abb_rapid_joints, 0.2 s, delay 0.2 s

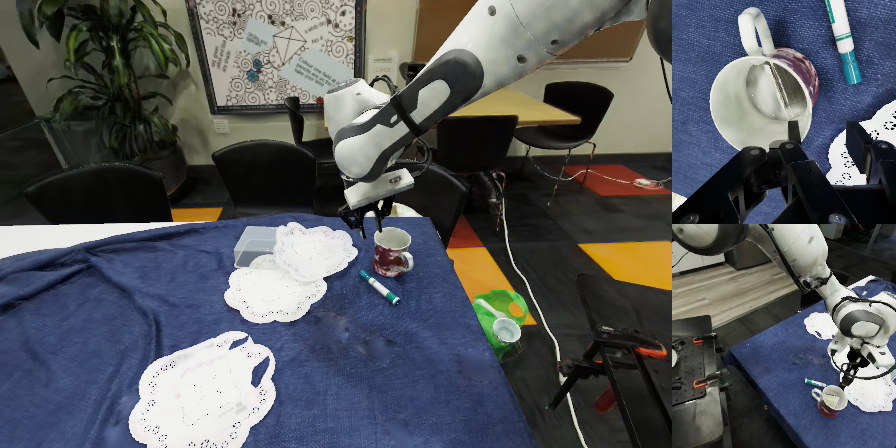R joints -11 55 -13 -79 0 127 33, 642 -285 125, -17 -13 -98, 78 59 -21, 39. Camera 502 352 579, 28 -78 -56, -94 -33 -2
MoveAbsJ [-11.0,55.4,-13.1,-78.7,0.4,126.5,32.7], vmax, fine, tool0;
g_MoveTo 39.3;

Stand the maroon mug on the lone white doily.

MoveAbsJ [-10.6,53.7,-13.5,-81.7,0.5,127.7,32.3], vmax, fine, tool0;
g_MoveTo 40.2;
